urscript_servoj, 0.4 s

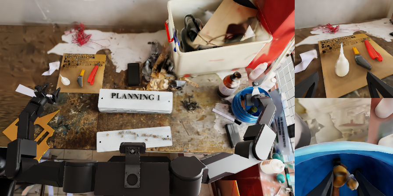R joints -45 63 37 -35 -57 40 42, 471 -666 66, 53 0 -85, 11 -99 7, 33. L joints 10 -61 -9 70 57 -34 -5, 489 496 123, 90 -35 -25, -36 -93 0, 75. Camera -7 -44 1234, 37 -1 -93, 1 -100 1
servoj([-0.7833, 1.0960, 0.6510, -0.6099, -0.9966, 0.6990, 0.7360]) # right
rq_move(171) # right
servoj([0.1789, -1.0605, -0.1643, 1.2153, 0.9921, -0.5930, -0.0895]) # left
rq_move(64) # left

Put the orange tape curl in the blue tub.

servoj([-0.8016, 1.0667, 0.6672, -0.5532, -0.9706, 0.7187, 0.7218]) # right
rq_move(137) # right
rq_move(63) # left
